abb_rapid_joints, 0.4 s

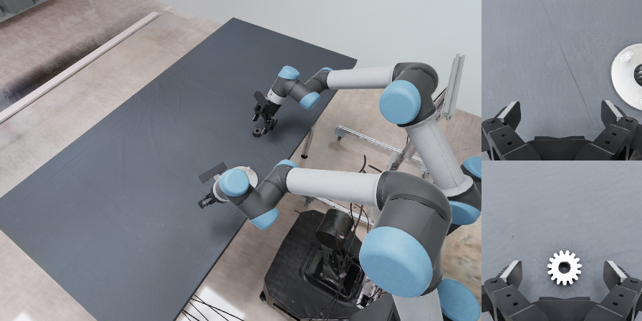R joints -189 -41 71 -132 -66 -64, 828 -142 56, 24 37 -90, 84 -54 0, 84. L joints -184 -58 93 -151 -97 15, 747 301 132, 42 -15 -90, -35 -94 0, 85. Camera 368 709 1081, 33 -50 -80, -84 -55 0
T_ROB_R: MoveAbsJ [-188.7,-41.0,71.2,-131.7,-66.1,-63.8], vmax, fine, tool0;
T_ROB_R: g_MoveTo 84.5;
T_ROB_L: MoveAbsJ [-183.9,-57.8,93.4,-151.2,-97.1,14.7], vmax, fine, tool0;
T_ROB_L: g_MoveTo 84.7;

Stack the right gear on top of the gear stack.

T_ROB_R: MoveAbsJ [-188.5,-38.7,70.8,-133.6,-66.1,-63.5], vmax, fine, tool0;
T_ROB_R: g_MoveTo 57.7;
T_ROB_L: g_MoveTo 84.5;
